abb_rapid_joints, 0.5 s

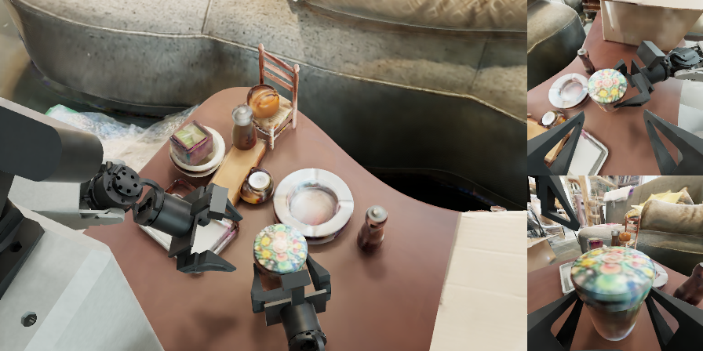R joints 27 -16 10 109 -6 3 25, 420 -90 116, 76 63 -14, 64 -77 -1, 87. L joints 22 51 -59 -123 35 36 13, 390 -16 198, 24 -75 -62, -95 -31 0, 89. Camera 21 -259 1095, 48 24 -85, 42 -91 -2
T_ROB_R: MoveAbsJ [27.3,-16.0,9.7,109.0,-6.2,3.3,25.2], vmax, fine, tool0;
T_ROB_R: g_MoveTo 86.6;
T_ROB_L: MoveAbsJ [21.6,50.9,-58.6,-123.2,35.4,36.0,13.0], vmax, fine, tool0;
T_ROB_L: g_MoveTo 88.9;

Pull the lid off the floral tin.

T_ROB_R: MoveAbsJ [28.3,-16.2,9.5,107.8,-6.2,6.0,25.2], vmax, fine, tool0;
T_ROB_R: g_MoveTo 46.3;
T_ROB_L: MoveAbsJ [22.0,49.1,-59.7,-121.4,34.8,35.6,12.3], vmax, fine, tool0;
T_ROB_L: g_MoveTo 89.6;
